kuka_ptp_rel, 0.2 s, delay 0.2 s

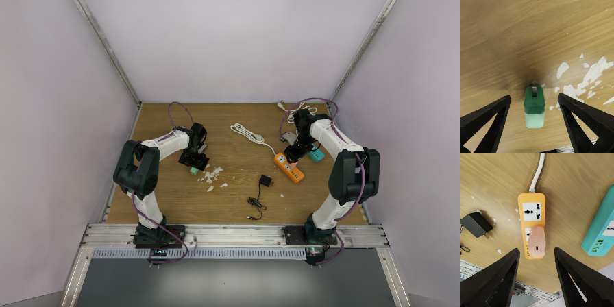R joints 6 101 78 -67 -1 -31, 314 -267 98, -1 2 -100, 60 -80 -2, 51. L joints -22 107 70 -54 0 -2, 302 186 32, -1 1 -100, -34 -94 0, 70. Camera -114 17 849, 51 0 -86, 1 -100 0

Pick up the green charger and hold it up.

R: PTP_REL {A1 0.00, A2 0.03, A3 -0.12, A4 0.00, A5 0.00, A6 0.00}
R: GRIP(51.8)
L: GRIP(70.1)
